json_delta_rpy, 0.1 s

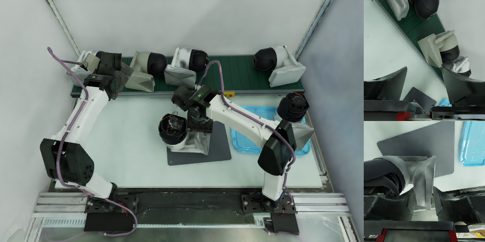R 241 -42 164, 31 -9 -95, -13 -99 5, 41. L 431 274 245, 72 29 -63, 66 -57 49, 86. Camera -175 8 951, 51 2 -86, 1 -100 -2

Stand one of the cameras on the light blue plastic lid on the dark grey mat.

{"right": {"position": {"x": -0.1, "y": -0.2, "z": -0.4}, "grip": 0.00}, "left": {"grip": 1.00}}
